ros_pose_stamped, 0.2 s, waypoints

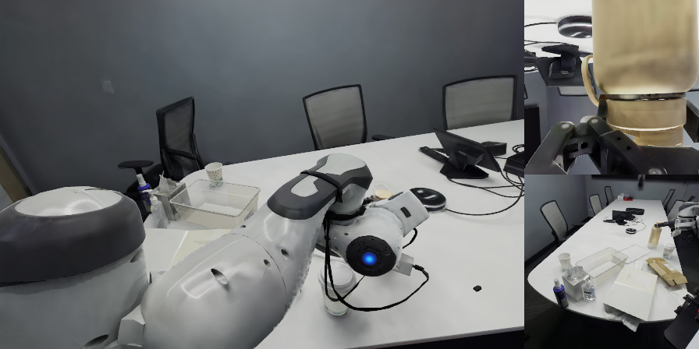R 751 -463 225, 94 4 -33, -3 100 5, 68. Camera 118 -520 653, 72 51 -47, 52 -85 -12
pose: {position: {x: 0.7509, y: -0.4631, z: 0.2255}, orientation: {x: 0.003, y: 0.816, z: 0.029, w: 0.577}}
gripper: {position: 0.0683}

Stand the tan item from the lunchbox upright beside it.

pose: {position: {x: 0.7485, y: -0.4625, z: 0.2205}, orientation: {x: 0.003, y: 0.820, z: 0.029, w: 0.572}}
gripper: {position: 0.0876}
